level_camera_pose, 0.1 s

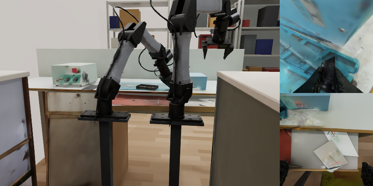R 374 45 1062, 4 88 48, 99 2 -12, 94. L 200 237 1247, 46 86 21, 39 1 -92, 18. Camera 300, 0 21 98, 100 0 0
R594511515504588548599502488094 L550559562546586521539501408018

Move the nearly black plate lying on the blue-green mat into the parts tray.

L550552562549584524540503408014
